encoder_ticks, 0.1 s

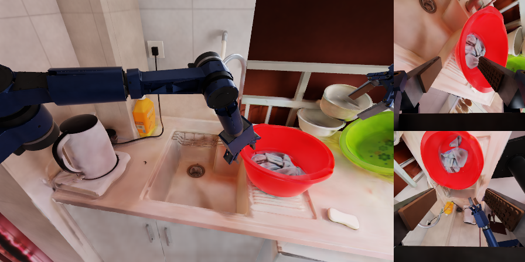R joints 36 -7 -101 -54 -89 -44, 463 -423 625, 29 44 -85, -95 26 -19, 75. L joints -23 94 -52 86 -60 70, 478 -155 444, 42 -34 -84, 40 -77 50, 62. Torso joints 149. Base. Camera 15 -1 868, 81 1 -58, 0 -100 -1
2458,1970,897,1429,1031,1545,75,1782,3114,1452,3024,1365,2844,62,149,0,0,2048

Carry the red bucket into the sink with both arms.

2337,2031,980,1428,1133,1618,75,1782,3114,1452,3024,1365,2844,64,149,0,0,2048
